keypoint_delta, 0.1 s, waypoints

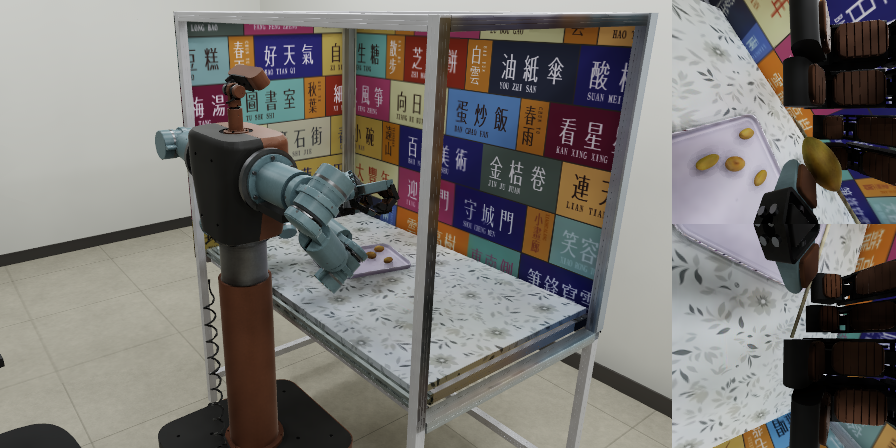R 141 624 1787, 20 97 -11, -97 18 -16, 4, tips -66 -82 97, -68 -96 101, -43 -100 95, -14 -81 62, 5 -92 52. L 92 650 1938, 45 84 32, 79 -54 30, 14, tips -69 84 98, -71 111 106, -45 114 102, -12 83 62, 8 92 53. Camera 851, 0 34 94, 100 0 0

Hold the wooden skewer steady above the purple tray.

R500500500495501500504499501t499500500i500499501m500500500r500500500l500500500 L501499497497503496504498498t500499501i499501501m500500500r500500499l500500500
